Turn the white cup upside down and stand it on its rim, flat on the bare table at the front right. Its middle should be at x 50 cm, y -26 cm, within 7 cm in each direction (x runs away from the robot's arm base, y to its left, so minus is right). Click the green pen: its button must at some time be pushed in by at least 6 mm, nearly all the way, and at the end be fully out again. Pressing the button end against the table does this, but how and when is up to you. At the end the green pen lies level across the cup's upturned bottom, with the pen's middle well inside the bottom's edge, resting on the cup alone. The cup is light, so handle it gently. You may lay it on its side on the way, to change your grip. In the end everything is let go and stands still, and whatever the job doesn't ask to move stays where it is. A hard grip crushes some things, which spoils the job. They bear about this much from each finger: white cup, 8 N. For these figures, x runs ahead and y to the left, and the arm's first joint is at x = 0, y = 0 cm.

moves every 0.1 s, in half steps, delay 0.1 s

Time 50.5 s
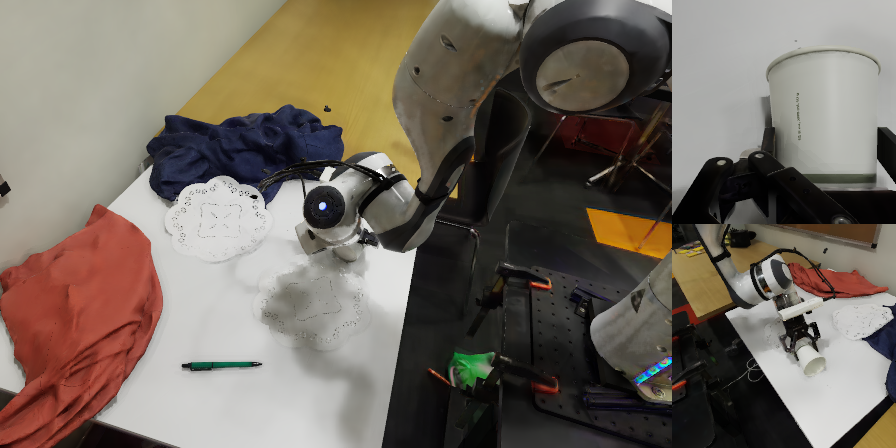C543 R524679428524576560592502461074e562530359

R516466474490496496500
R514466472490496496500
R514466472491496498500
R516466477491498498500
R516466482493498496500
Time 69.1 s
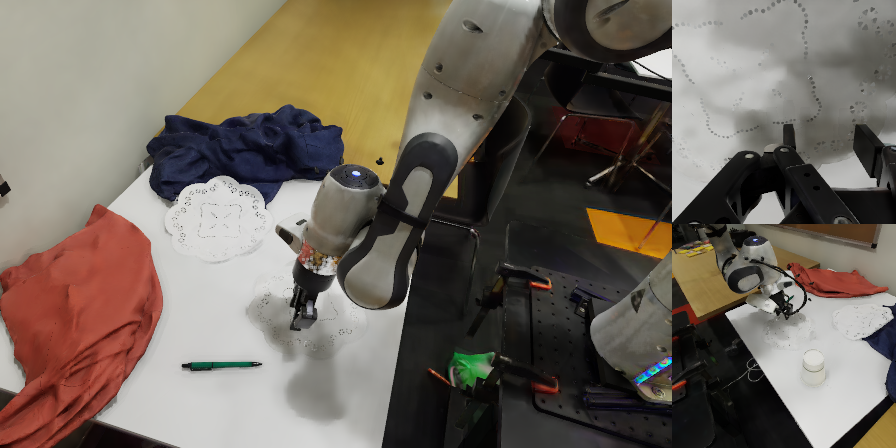C543 R494681371477597497508498400048e566525364

R492546509502498507500
R483536507503498508500
R479526508503496508500
R478520512505496507500
R481518521505496507500
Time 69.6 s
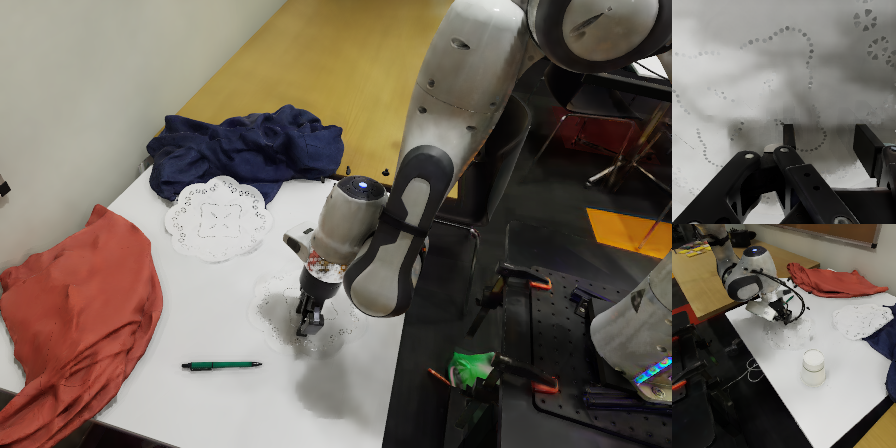C543 R496686371477597496508498400048e565529367

R483516528505498507500
R489516536505498507500
R492516544505498507500
R497516548503496506500
R498518547503496506500
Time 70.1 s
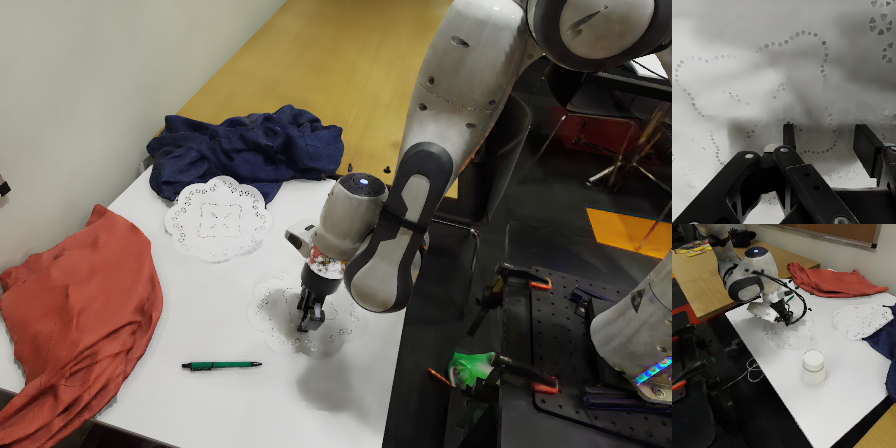C543 R497686374477597497508498400048e565529369

R498518536502496507500
R496516529502496507500
R494516522503498506500
R494514522503498506500
R494514519503496506500
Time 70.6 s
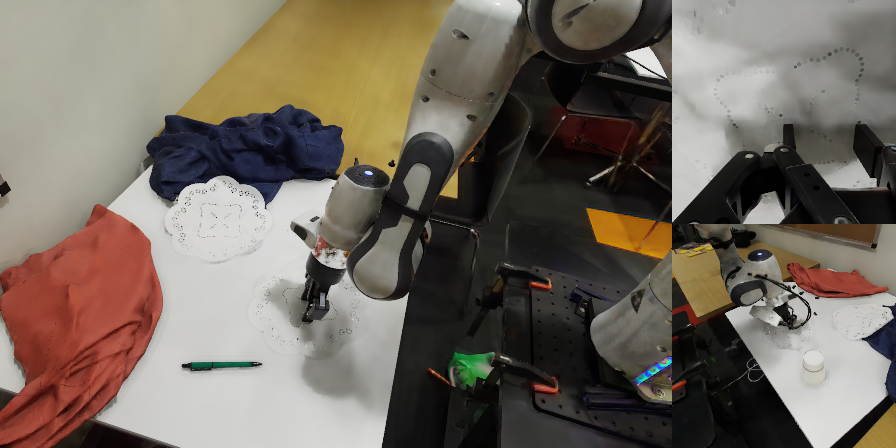C543 R499686379477597496508498400048e567529373

R494514522503496506500
R497514524503496506500
R495514520503498506500
R495514514503498506500
R492514509503496506500
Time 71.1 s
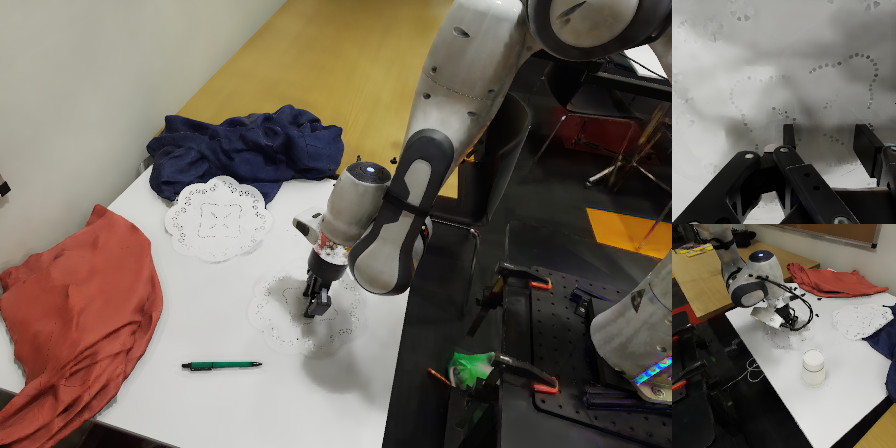C543 R500686382477597497508499400048e567529374

R492514506503496506500
R492514506503496506500
R492514506503498506500
R492512506
R492510506
